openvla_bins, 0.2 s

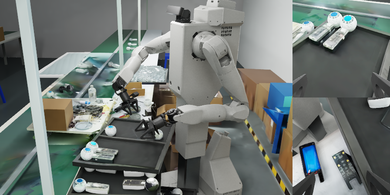R -83 96 2023, 52 85 -8, -57 27 -78, 73. L -36 194 1638, -88 44 -16, -32 -31 89, 89. Camera 907, 0 -94 -34

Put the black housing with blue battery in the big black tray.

146 127 155 130 93 118 205 128 128 128 128 128 128 253
